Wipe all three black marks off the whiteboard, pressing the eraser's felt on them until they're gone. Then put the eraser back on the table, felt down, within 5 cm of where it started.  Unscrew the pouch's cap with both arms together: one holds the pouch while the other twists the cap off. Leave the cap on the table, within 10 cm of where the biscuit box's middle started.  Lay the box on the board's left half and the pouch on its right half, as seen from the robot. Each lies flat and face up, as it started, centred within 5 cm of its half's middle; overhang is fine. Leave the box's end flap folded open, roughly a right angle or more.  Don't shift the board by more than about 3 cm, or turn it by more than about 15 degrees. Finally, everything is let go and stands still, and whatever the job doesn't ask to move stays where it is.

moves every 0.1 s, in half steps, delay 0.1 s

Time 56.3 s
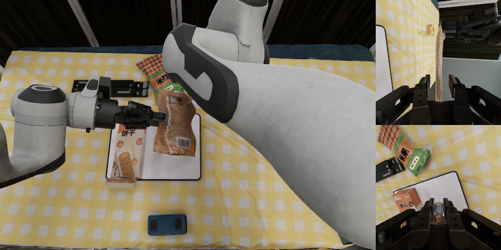C568 R499668345473596498589525463016e538559239 L481663321596527498527404499032e424558243

L507504503
L496500503
hold
hold
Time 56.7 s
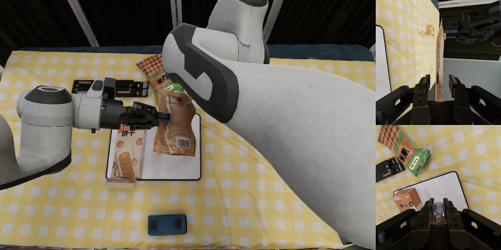C568 R499668345473596498590525463016e538559239 L482664322596527499527404499032e425558243

hold
L501500503500500500468
L501502503500500500468
L502502501500500500470
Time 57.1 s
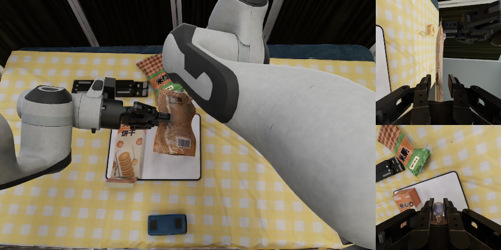C568 R499668345473596498590525463016e538559239 L482663322596527499527404499025e425558243

L502500501500500500480
L500500500500500500489
L500500500500500500493
R500500500505502513490 L501500498500500500494
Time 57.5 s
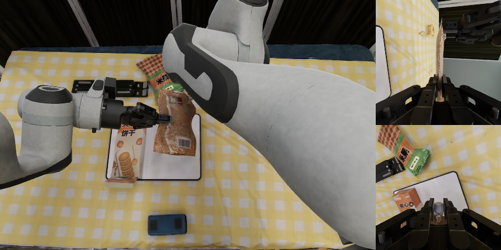C568 R499668345473596498590525463016e538559239 L482664322596527498527404499007e425558243

R500500500509504527490 L501500498500500500494
R503500499517504544490
R503498499522506551490
R500498500525506559490
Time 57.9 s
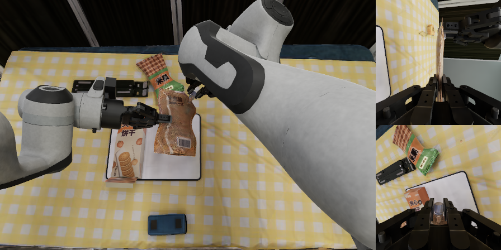C568 R500668345449586508579550464016e542558238 L483664322596527499527404499007e425558243

R500500500525506559490
R499498502525506559490
R499498502525506559490
R499500502525506559490
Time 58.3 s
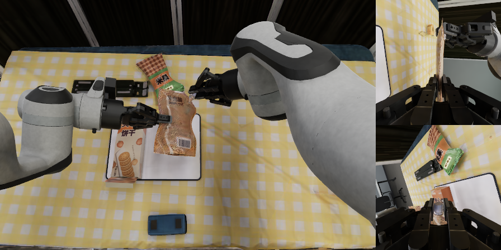C568 R500668345422559521553580471016e546558239 L483664322596527499527404499007e425558243

R499500502524506560490
R498500504523506558490
R500500504522506555490
R501500507519506544490
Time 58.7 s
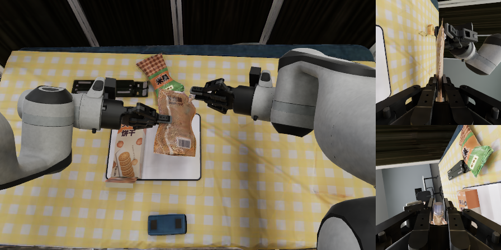C568 R500668345407518531514598485016e554565248 L482664322596527499527404499007e425558243

R501498507515506538490
R502498514510504525490
R504498520507502517490
R510500534504502506490
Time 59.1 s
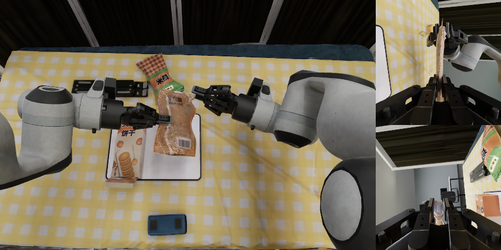C568 R501668347406492534489599494016e560574258 L482664322596527499527404499007e425558243

R513500537
R510502525
R505504509
R500504496
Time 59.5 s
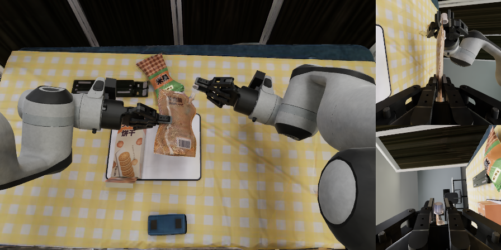C568 R502668352407490535488599495016e561577260 L483664322596527498527404499007e425558243

R499504497
hold
hold
hold
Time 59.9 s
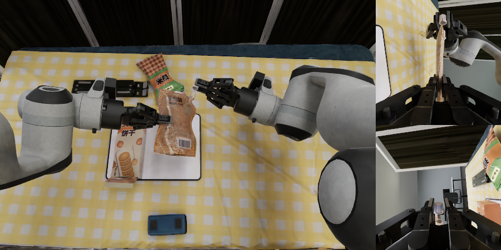C568 R502668352407491535488599495016e561575259 L482664322596527498527404499007e425558243

hold
R523506489496500489490
R546512478493500481490 L502500501
R587518457488498465490 L504508500499500506494
R606524444485498457490 L507514499498500513494
R618528439484498450490 L512524499500500522494
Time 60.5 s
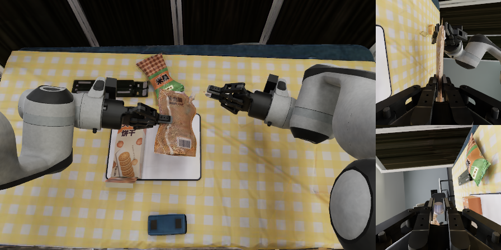C568 R515672346407510534506599489016e561570254 L483665322596529498529404499006e425558243

R613526439483498452490 L515524496501500529494
R613532439482496449490 L514528493500498533494
R613532439482498449490 L514528493500498533494
R613530439481498451490 L513530495500500533494
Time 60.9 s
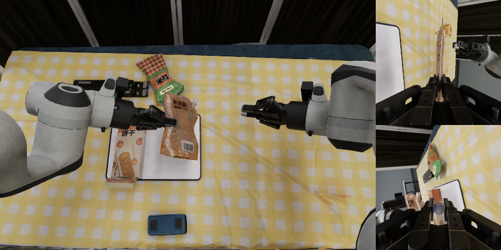C568 R540679334417546530541588478016e560561242 L486670322588548499548412499006e428556239

R613530439481498451490 L513532495500500533494
R615530440482498449490 L515534496500500533494
R617528441484498450490 L513536495502498534494
R616528438484498450490 L513542495501498536494
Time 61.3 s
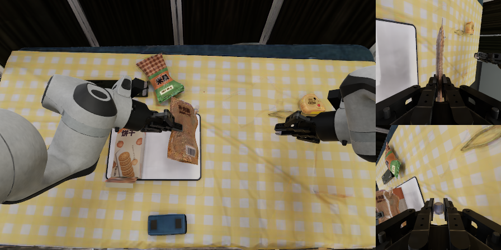C568 R567686320443579521573561469016e559556233 L489678321572569499569428500006e432556237

R619530437481498451490 L515546496501498536494
R618530439482500449490 L510548498500500527494
R616528438482500449490 L505548503500500518494
R610532442483498452490 L498546504501500507494
